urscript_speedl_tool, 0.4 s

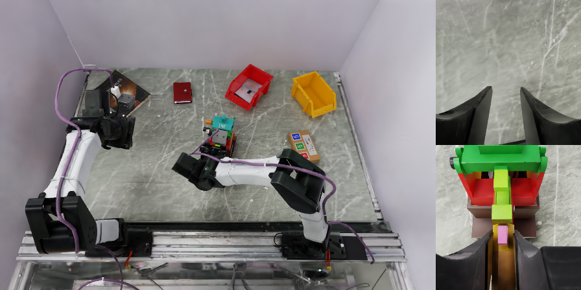R 23 880 490, 22 43 88, 97 -3 -23, 24. L -275 803 496, 14 83 54, 97 0 -24, 37. Camera 953, 3 85 52, 100 -3 0

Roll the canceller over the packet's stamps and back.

speedl(in_tool([0.020, 0.001, -0.007, 0.00, 0.02, 0.00]), a=5) # right
rq_move(255) # right
speedl(in_tool([0.000, 0.000, 0.000, 0.00, 0.00, 0.00]), a=5) # left
rq_move(148) # left
